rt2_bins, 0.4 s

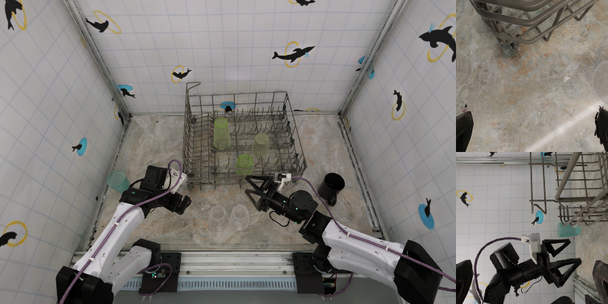R 200 -42 242, 56 83 -3, -2 -2 -100, 95. L 211 216 134, 41 -29 -86, -52 -85 4, 95. Camera -171 15 971, 57 2 -82, 0 -100 -2

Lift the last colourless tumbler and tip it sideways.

0 128 128 128 128 128 128 1 150 159 128 132 129 152 0
